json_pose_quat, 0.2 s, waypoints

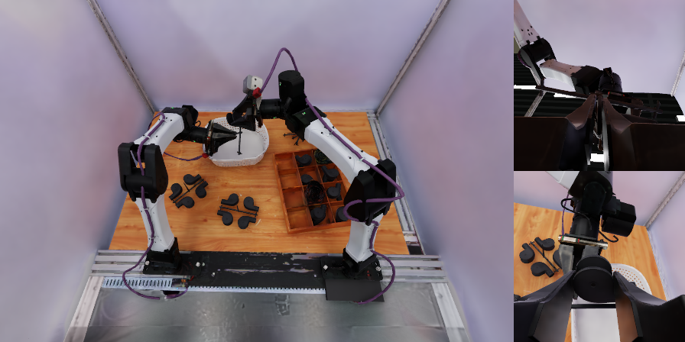R 392 88 334, 5 99 -12, 96 -2 26, 40. L 379 102 258, -8 -98 -18, 99 -10 9, 4. Camera -110 -2 853, 51 3 -86, 2 -100 -2
{"right": {"position": [0.392, 0.088, 0.334], "rotation": [0.388, -0.469, -0.584, -0.538], "gripper": 0.040}, "left": {"position": [0.379, 0.102, 0.258], "rotation": [0.455, 0.589, 0.494, -0.449], "gripper": 0.004}}

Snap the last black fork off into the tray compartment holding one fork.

{"right": {"position": [0.392, 0.089, 0.339], "rotation": [0.391, -0.469, -0.582, -0.537], "gripper": 0.000}, "left": {"gripper": 0.000}}
